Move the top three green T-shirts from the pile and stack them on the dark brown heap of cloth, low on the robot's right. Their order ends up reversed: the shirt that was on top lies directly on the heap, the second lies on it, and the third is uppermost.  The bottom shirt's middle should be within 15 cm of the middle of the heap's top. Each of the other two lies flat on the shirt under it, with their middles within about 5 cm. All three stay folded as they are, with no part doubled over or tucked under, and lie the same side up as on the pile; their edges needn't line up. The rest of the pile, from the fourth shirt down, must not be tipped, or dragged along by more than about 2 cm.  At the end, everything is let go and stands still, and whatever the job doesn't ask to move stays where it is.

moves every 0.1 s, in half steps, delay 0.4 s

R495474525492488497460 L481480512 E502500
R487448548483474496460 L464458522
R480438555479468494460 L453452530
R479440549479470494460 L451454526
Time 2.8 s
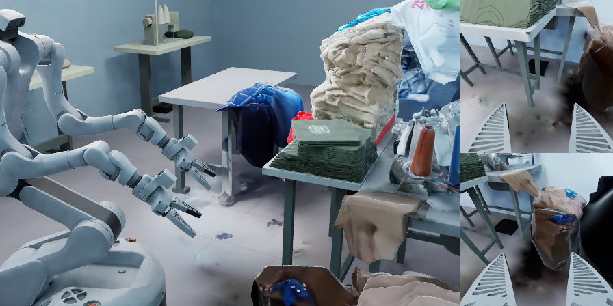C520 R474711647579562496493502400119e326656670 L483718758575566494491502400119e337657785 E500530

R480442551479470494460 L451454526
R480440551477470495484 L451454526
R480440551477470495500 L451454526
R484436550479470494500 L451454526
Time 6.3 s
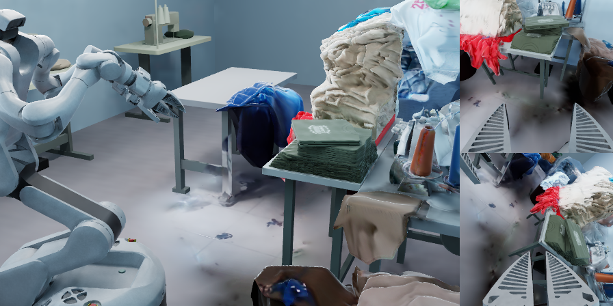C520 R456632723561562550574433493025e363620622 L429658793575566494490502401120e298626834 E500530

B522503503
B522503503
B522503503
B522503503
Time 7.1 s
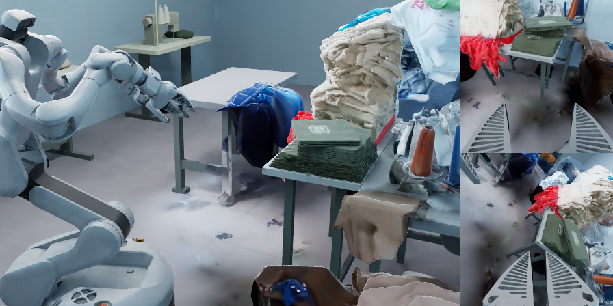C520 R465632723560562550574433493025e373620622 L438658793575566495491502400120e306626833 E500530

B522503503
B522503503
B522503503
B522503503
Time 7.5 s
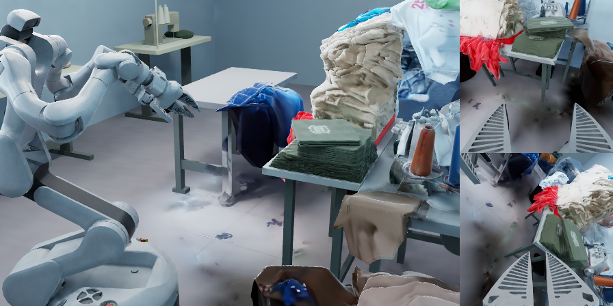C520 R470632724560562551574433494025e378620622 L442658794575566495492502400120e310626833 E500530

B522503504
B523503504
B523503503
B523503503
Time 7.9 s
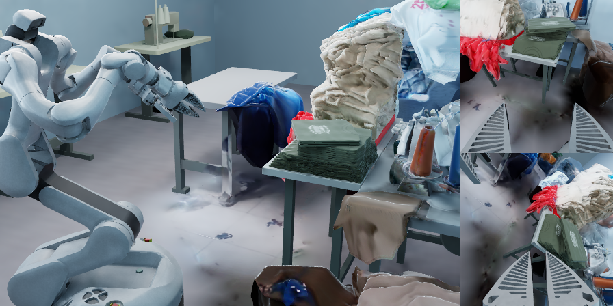C520 R475632725560562551574433494025e383620622 L446658794575566496492502400120e314626832 E500530

B522503503
B522503504
B522503504
B522503504
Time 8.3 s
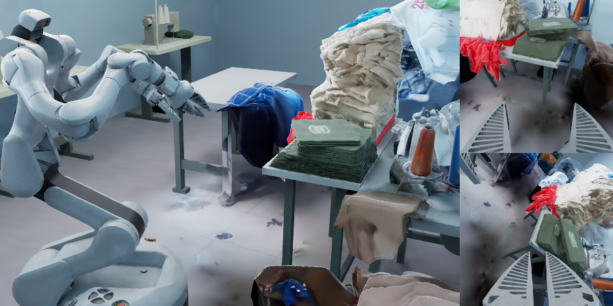C520 R480632725560562552574433495025e389620622 L451658795575566496493502400120e318626832 E500530

B522503503
B522503503
B522503503
B522503504
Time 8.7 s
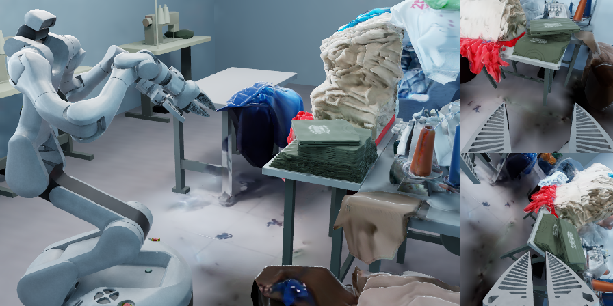C520 R484632726559562552574433495025e394620623 L455658796575566497494502400120e322626832 E500530

B522503504
B522503503
B522503503
B522503503
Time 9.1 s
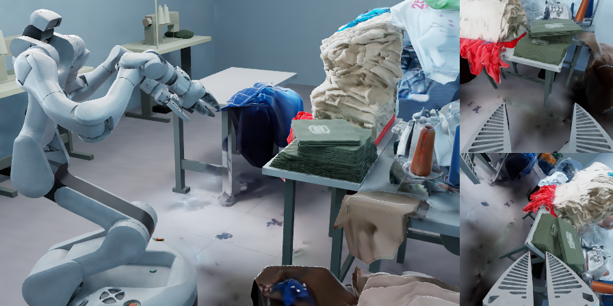C520 R489632727559562552574433496025e400620623 L459658796575566497494502400120e327626832 E500530

B522503504
B522503504
B522503504
B523503503
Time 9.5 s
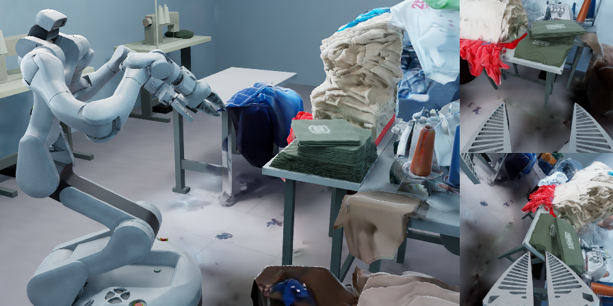C520 R494632728559562553574433496025e405620623 L464658797575566498495502400120e331626831 E500530

B523503503
B523503503
B522503504
B522503504
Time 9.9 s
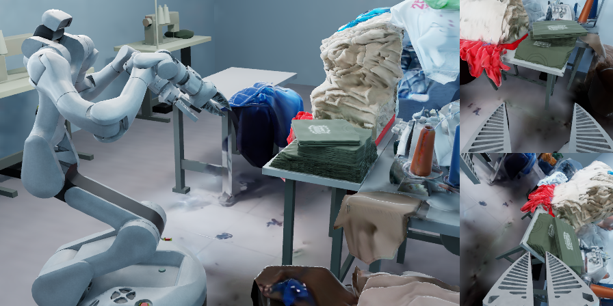C520 R499632729558562553574433496025e410620623 L468658797575566498496502400120e335626831 E500530

B522503504
B522503503
B522503503
B522503503
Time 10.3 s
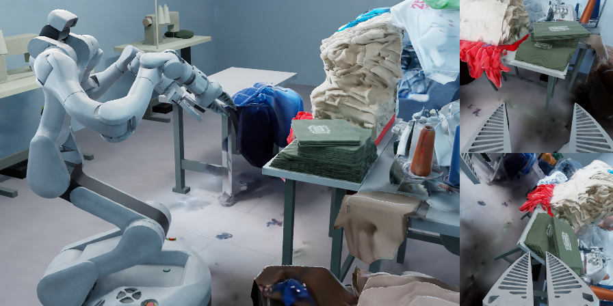C520 R504632730558562553574433497025e416620624 L472658798575566499496502400120e339626831 E500530

B522503503
B522503504
B522503504
B522502504
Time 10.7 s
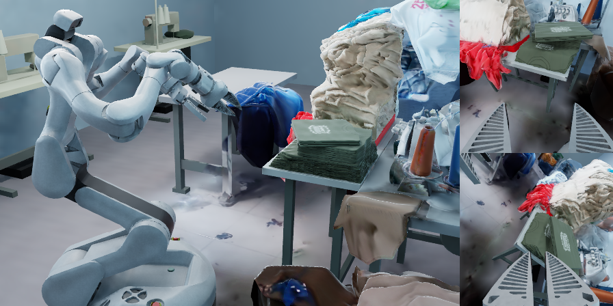C520 R508632730558562554574433497025e421620624 L477658799575566499497502400120e343626831 E500530

B522502503
B522502503
B523503503
B523503504
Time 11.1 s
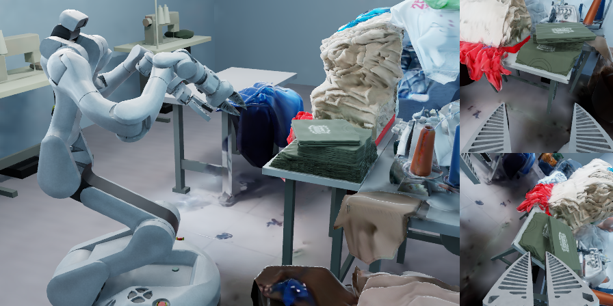C520 R513632731557562554574433498025e427620624 L481658800575566499497502400120e347626831 E500530

B523503504
B522503504
B522503503
B522503503
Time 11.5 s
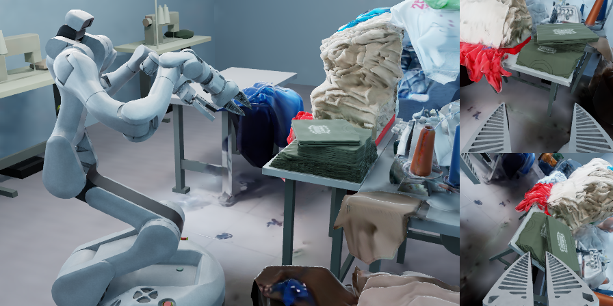C520 R518632732557562555574433498025e432620625 L485658800575566500498502400120e351626831 E500530

B522503503
B522503503
B522503504
B522503504
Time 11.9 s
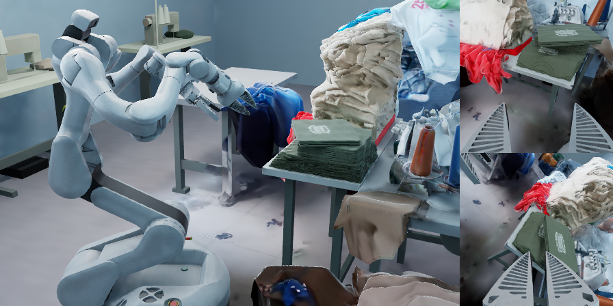C520 R522632733556562555574433499025e437620625 L489658801575566500499502400120e355626830 E500530

B522503504
B522503503
B518502502
B513502502
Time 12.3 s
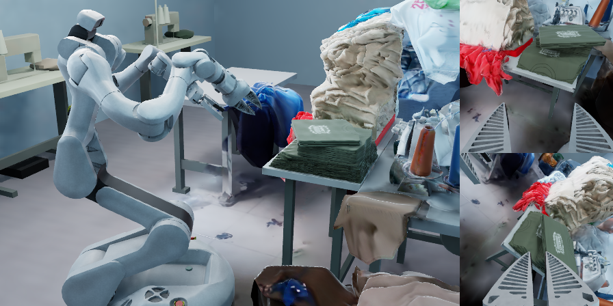C520 R527632734556562555574433499025e443620626 L494658802575566501499502400120e359626831 E500530

B508501501
hold
hold
hold
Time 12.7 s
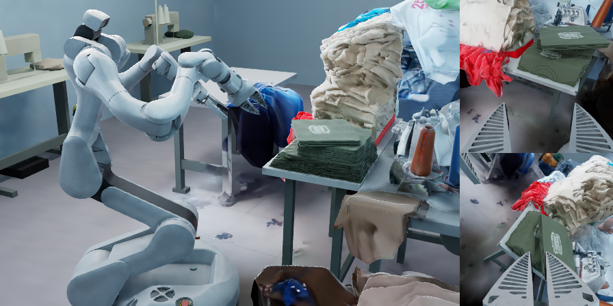C520 R531632735556562556574433500025e448620626 L498658803575566501500502400120e363626831 E500530

hold
R504502502e502498502
R512508506500500502500e508496508
R522516512498500506500e514494518
R534520519498498510500e522490528
R542522525500498512500e527486536
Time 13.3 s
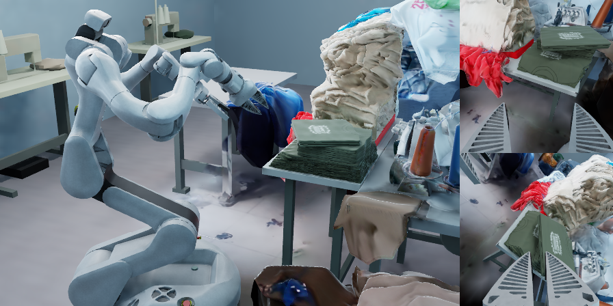C520 R533632735556561556574433500025e449620627 L499658803575566501500502400120e364626831 E500530

R547528531500496514500e531484540
R549530533500496516500e533480547
R551530535500496518500e535476551
R549528537500496518500e535472555
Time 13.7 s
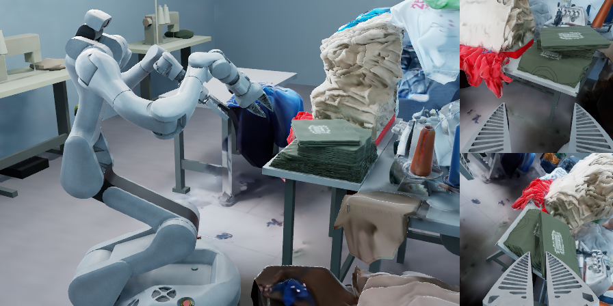C520 R538636737553565555578437500025e452619630 L499658803575566501500502400120e364626831 E500530

R547524537500496516500e533468555
R543522533500496514500e529468556
R538518529500498514500e525466554
R534514527500498512500e523466552
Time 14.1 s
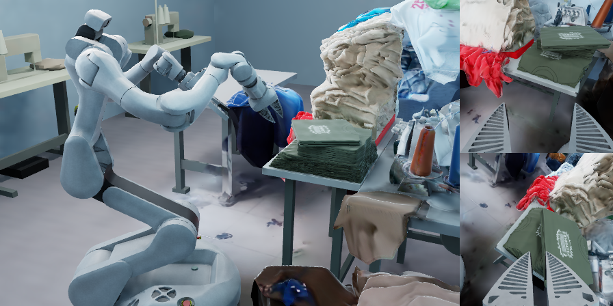C520 R548644743543571556585447502025e457616639 L499658803575566501500502400120e364626831 E500530

R530508524500498510500e519468548
R524504518500498508500e515472542
R520502514500500506500e511476534
R514500512e508480526
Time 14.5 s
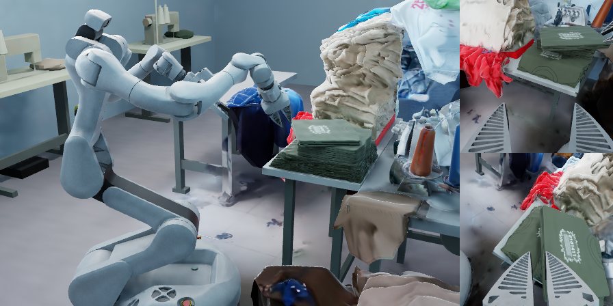C520 R556650749534575557590456503025e463610649 L499658803575566501500502400120e364626831 E500530

R508496508e504486516
R504494504e502492508
R502496502
hold
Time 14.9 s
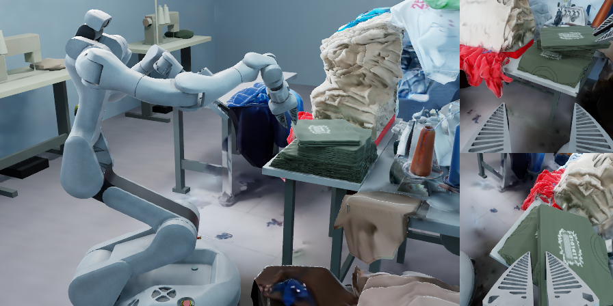C520 R561652751530577557592462503025e465606657 L499658803575566501500502400120e364626831 E500530

hold
hold
hold
hold
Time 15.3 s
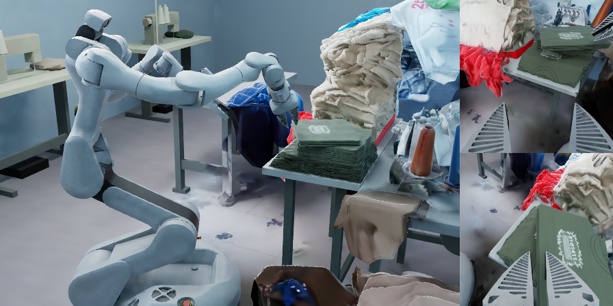C520 R562652752530577557592462503025e466605658 L499658803575566501500502400120e364626831 E500530

hold
R504508522
R511514538
R511512544500500502500
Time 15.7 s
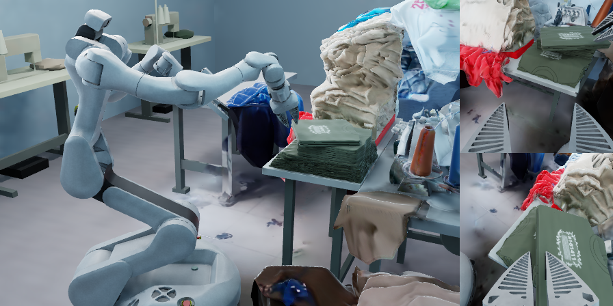C520 R562652752530577557592461503025e466604659 L499658803575566501500502400120e364626831 E500530

R508504526
R506502522
R506506520
R506506520
R508504516
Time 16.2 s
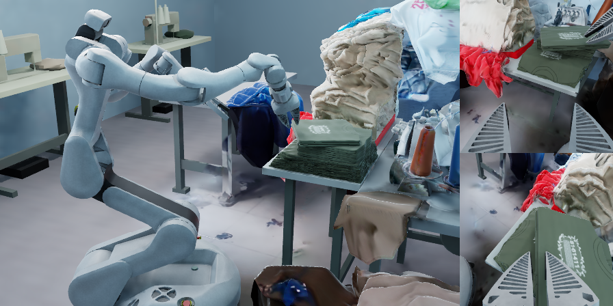C520 R563654758529577557593463503025e466603665 L499658803575566501500502400120e364626831 E500530

R508504514500502498500
R506504512
R504506508
R504508506
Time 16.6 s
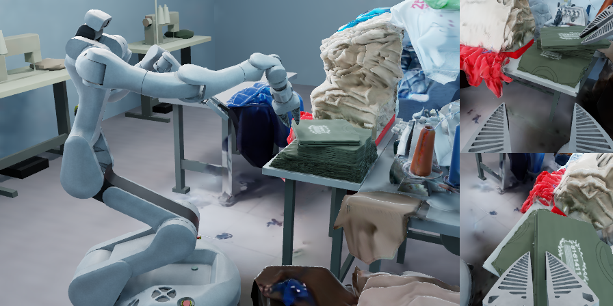C520 R564655762529577557593463503025e466602670 L499658803575566501500502400120e364626831 E500530

R504506508
R504502506
R504500502
R504500498
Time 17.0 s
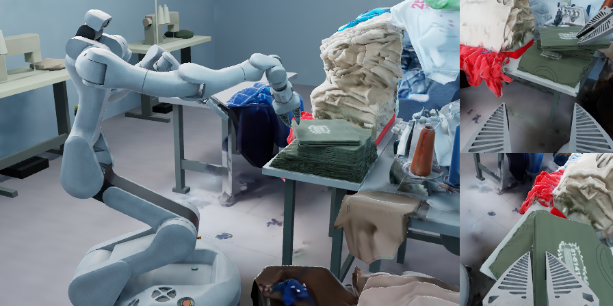C520 R565656764529576557593463502025e465602673 L499658803575566501500502400120e364626831 E500530

R504500498
R504500498
R504500498
hold
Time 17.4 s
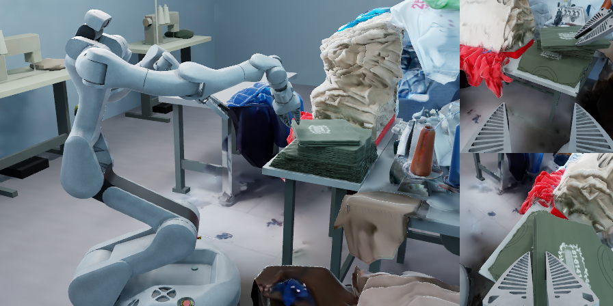C520 R565656766529576557593463502025e465601675 L499658803575566501500502400120e364626831 E500530

R502504498
R504508498
R502508500
R502510500
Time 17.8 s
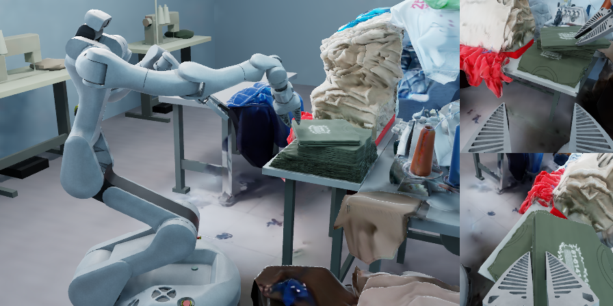C520 R566657766530576557593462502025e465601676 L499658803575566501500502400120e364626831 E500530

R502510500
R502512500
R502512502
R502514500
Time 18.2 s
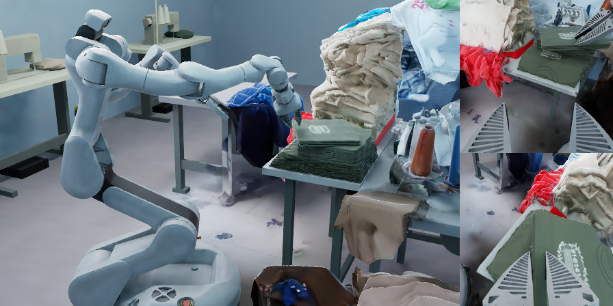C520 R567657765530576557592462502025e465601676 L499658803575566501500502400120e364626831 E500530

R502512500
R502512500
R502514502
R502514502
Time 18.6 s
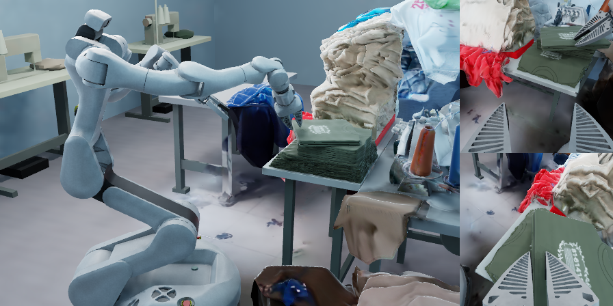C520 R567659765530576557592462502025e464601678 L499658803575566501500502400120e364626831 E500530

R502512500
R500500500
R500500500
hold
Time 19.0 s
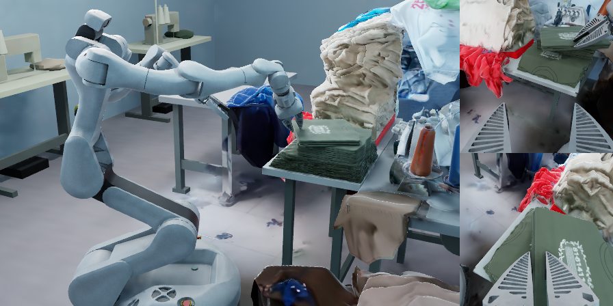C520 R568661765530576557593462502025e464601680 L499658803575566501500502400120e364626831 E500530

hold
R498496498500500500475
R498490498500500500475
R498494496500502500489
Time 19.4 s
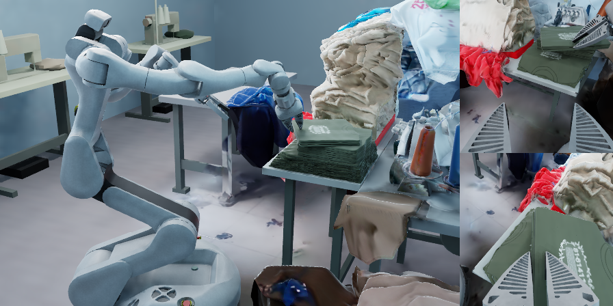C520 R568662766530576557592462503025e464601681 L499658803575566501500502400120e364626831 E500530

R498498498500502502492
R500504498500500502492
R500504498500500502492
hold
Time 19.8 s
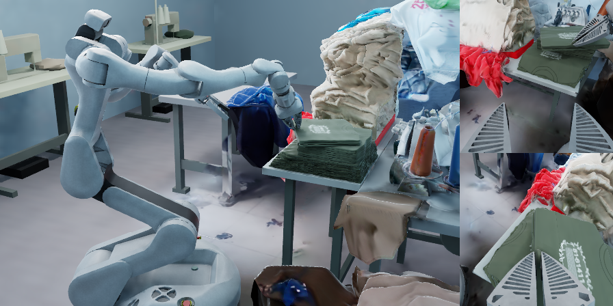C520 R568660766530576557592461503009e464601680 L499658803575566501500502400120e364626831 E500530

hold
hold
hold
R496484500
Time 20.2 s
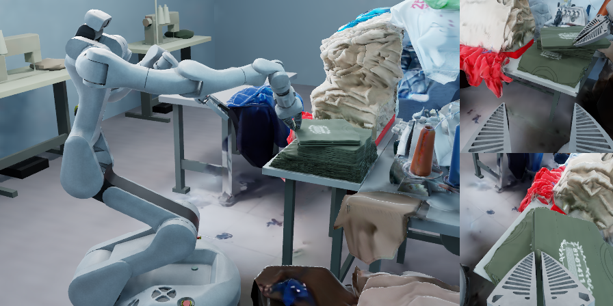C520 R568661765530577557593462503009e464601680 L499658803575566501500502400120e364626831 E500530

R492470500
R484462500
R478462500
R470480498
R466500499
R466522497
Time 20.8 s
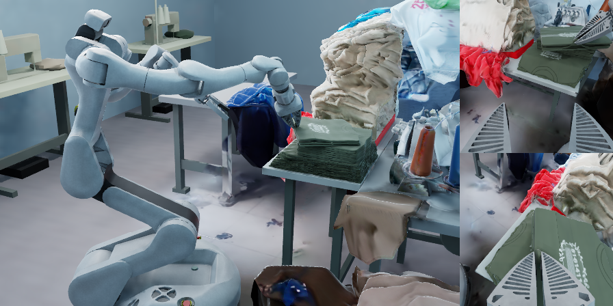C520 R567657766530577557592462503009e465601677 L499658803575566501500502400120e364626831 E500530

R468530499
R480528498502502502516
R494522500502502502516
R490514500500502488529
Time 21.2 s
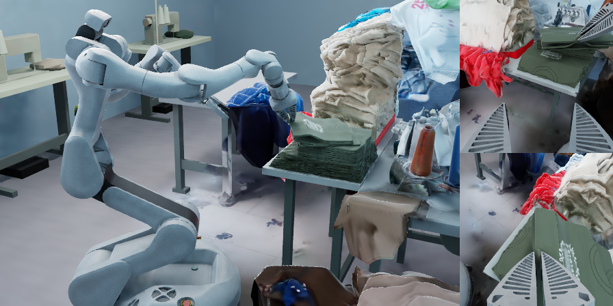C520 R562653766530577557592461503009e465603670 L499658803575566501500502400120e364626831 E500530

R480508500500500474517
R474516496499500466509
R478526490499500464500
R482530494501500464500
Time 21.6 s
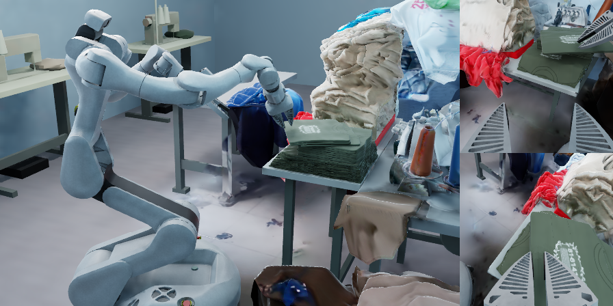C520 R559657766532576557592460502025e464608665 L499658803575566501500502400120e364626831 E500530

R486528494501500464500
R490530496499500464500
R494530496499500464500
R502526498499500464500
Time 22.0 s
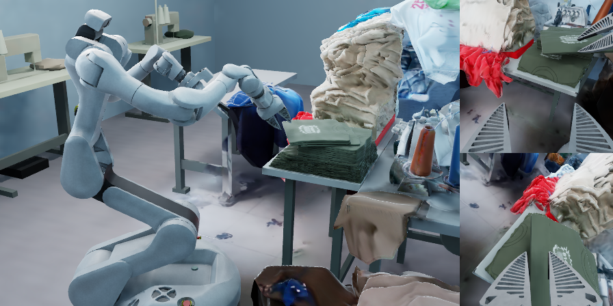C520 R556657766550565557578438502038e459619655 L499658803575566501500502400120e364626831 E500530

R504524502499498464500
R512520504501498464500
R518520500501500464500
R522520500499500464500
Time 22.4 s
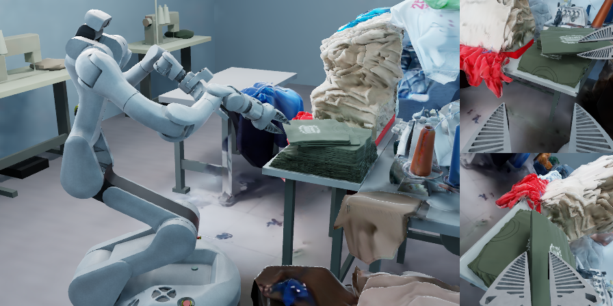C520 R557659765566549557558419501038e451629648 L499658803575566501500502400120e364626831 E500530

R524518502499500464500
R514504502500498476500
R502492502500498488500
R502472504500498494490
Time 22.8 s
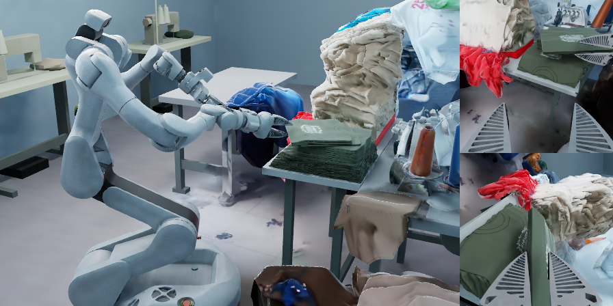C520 R560660765577528557534406501038e445635646 L499658803575566501500502400120e364626831 E500530

R506466502500500498490
R510464502500500500468
R514468498500500502474
R510476496500500506490
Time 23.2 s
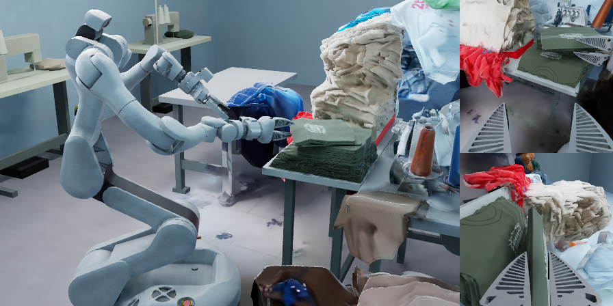C520 R563659765580516558520402501035e443638648 L499658803575566501500502400120e364626831 E500530

R506478498500502508500
R504484498
R502490498
R502496500
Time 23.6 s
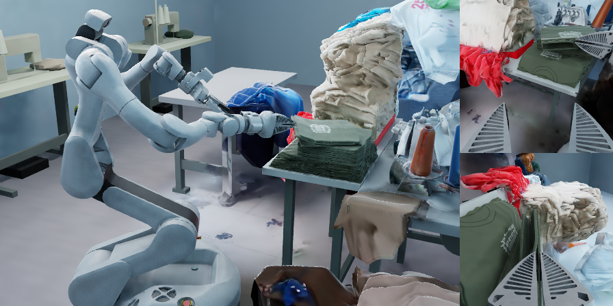C520 R564654766579518558521402501005e444636647 L499658803575566501500502400120e364626831 E500530

hold
hold
hold
hold
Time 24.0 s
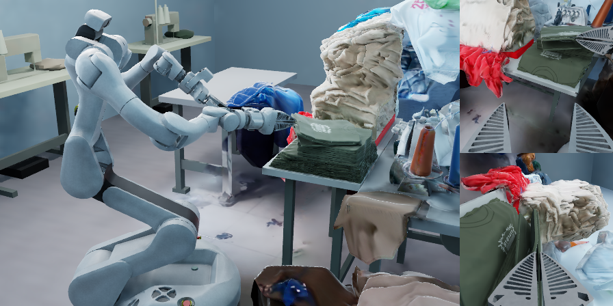C520 R565652766579520557523403501005e446635647 L499658803575566501500502400120e364626831 E500530

hold
hold
hold
R502512498500500496496
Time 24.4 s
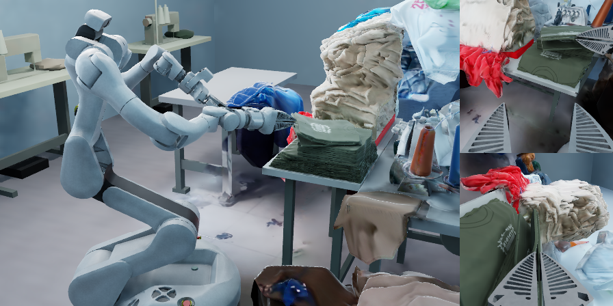C520 R565652766579520557523403501005e446635647 L499658803575566501500502400120e364626831 E500530

R502526498500500492496
R498538502500498492496
R494542506500498492496
R492526506500498494518
R488516506498498498518
R470506506498498506519
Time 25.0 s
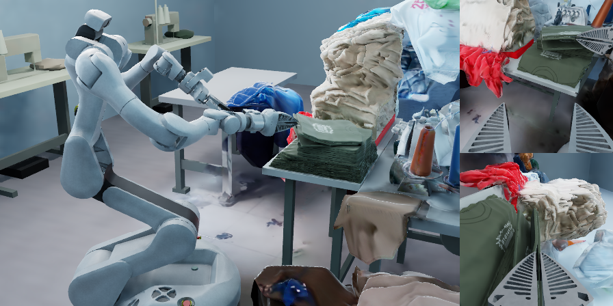C520 R567653764581516557520402500005e445636648 L499658803575566501500502400120e364626831 E500530

R454504507498498512507
R456496493500498526500
R462492479501498536500
R485478468501500536500
